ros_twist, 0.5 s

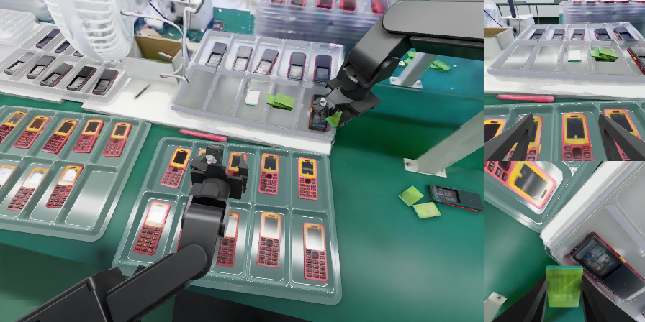R 580 -215 117, 2 0 -100, 88 48 2, 34. L 474 60 109, 95 -16 -26, -17 -99 0, 70. Base. Camera 217 26 529, 50 0 -86, 0 -100 0

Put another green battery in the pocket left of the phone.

right_twist: {linear: {x: 0.143, y: 0.174, z: 0.019}, angular: {x: -0.02, y: -0.20, z: -1.19}}
right_gripper: {position: 0.000}
left_twist: {linear: {x: 0.000, y: 0.000, z: 0.000}, angular: {x: 0.00, y: 0.00, z: 0.00}}
left_gripper: {position: 0.070}
cmd_vel: {linear: {x: 0.000, y: 0.000}, angular: {z: 0.000}}
